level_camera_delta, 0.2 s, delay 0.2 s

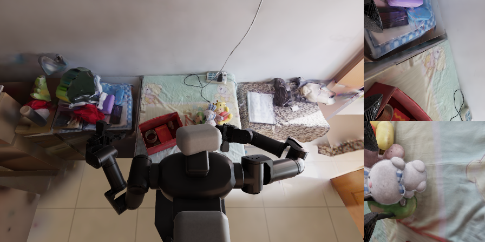R 200 1283 627, -30 77 57, -95 -28 -11, 92. L -401 1160 561, 29 59 76, 92 3 -38, 92. Camera 1382, -1 89 46, 100 1 0

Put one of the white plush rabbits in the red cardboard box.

R491521514500500500500
